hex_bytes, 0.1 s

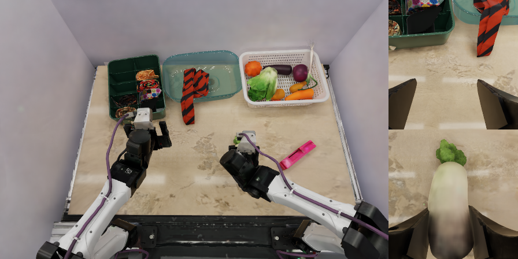R 159 831 224, 9 69 72, 100 -8 -5, 50. L -159 761 307, 5 48 87, 99 -13 1, 86. Camera 921, -2 92 38, 100 2 0

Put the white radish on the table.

79C7867CB7DB80B82CE49800800800800800800000
